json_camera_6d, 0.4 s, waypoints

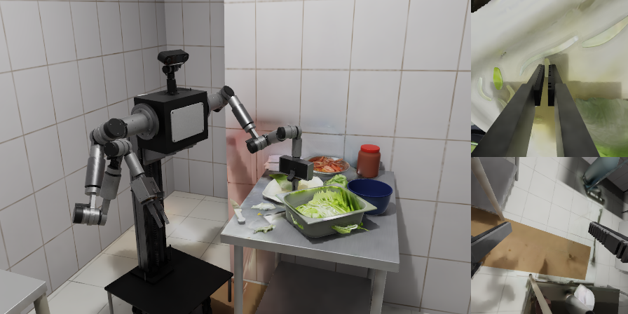R -261 235 1494, 47 88 -7, -7 -4 -100, 92. L 276 175 1937, 0 94 34, -74 -22 63, 6. Base. Camera 851, 0 -94 -34
{"right": {"position": [-0.261, 0.235, 1.494], "rotation": [0.881, -0.470, -0.045, -0.074, -0.043, -0.996], "gripper": 0.092}, "left": {"position": [0.276, 0.175, 1.937], "rotation": [-0.671, 0.252, -0.697, -0.741, -0.223, 0.633], "gripper": 0.006}, "base": [0.000, 0.000, 0.000]}

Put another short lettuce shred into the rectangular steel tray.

{"right": {"position": [-0.261, 0.235, 1.494], "rotation": [0.881, -0.471, -0.044, -0.073, -0.044, -0.996], "gripper": 0.092}, "left": {"position": [0.277, 0.165, 1.937], "rotation": [-0.671, 0.257, -0.695, -0.741, -0.230, 0.631], "gripper": 0.004}, "base": [0.000, 0.000, 0.000]}
